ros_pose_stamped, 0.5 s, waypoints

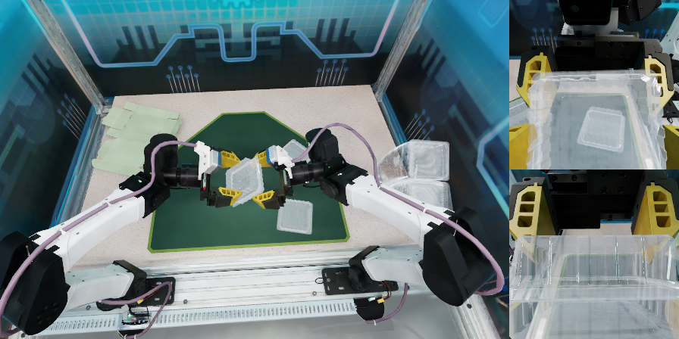R 213 -28 217, 0 97 -24, 100 0 1, 92. L 212 17 237, 0 -98 -18, -100 0 1, 83. Camera -136 -6 824, 53 -3 -85, -6 -100 0
right_pose: {position: {x: 0.2130, y: -0.0282, z: 0.2166}, orientation: {x: -0.553, y: -0.560, z: -0.438, w: 0.435}}
right_gripper: {position: 0.0923}
left_pose: {position: {x: 0.2123, y: 0.0172, z: 0.2371}, orientation: {x: 0.546, y: -0.540, z: 0.451, w: 0.454}}
left_gripper: {position: 0.0825}

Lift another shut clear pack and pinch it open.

right_pose: {position: {x: 0.2124, y: -0.0292, z: 0.2143}, orientation: {x: -0.550, y: -0.557, z: -0.439, w: 0.441}}
right_gripper: {position: 0.0663}
left_pose: {position: {x: 0.2121, y: 0.0174, z: 0.2367}, orientation: {x: 0.546, y: -0.540, z: 0.451, w: 0.454}}
left_gripper: {position: 0.0684}
